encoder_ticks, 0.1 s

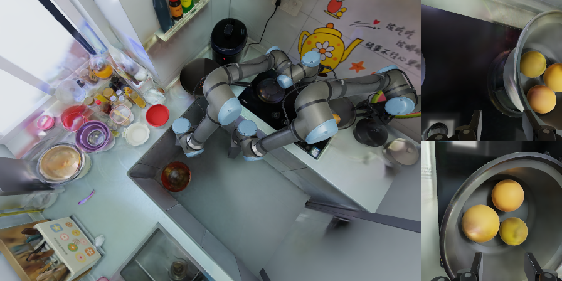R joints -166 -116 -65 -98 108 138, 100 -842 255, 26 25 -94, 53 77 35, 48. L joints -150 -121 -69 -59 76 -32, 227 -577 244, -2 -45 -89, -50 -77 39, 48. Camera -344 -14 1161, 25 3 -97, 4 -100 -2
155,725,1307,937,3278,3613,48,340,670,1267,1376,2913,1682,48

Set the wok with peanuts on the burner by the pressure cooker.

183,782,1282,909,3291,3604,48,359,771,1172,1379,2919,1666,48
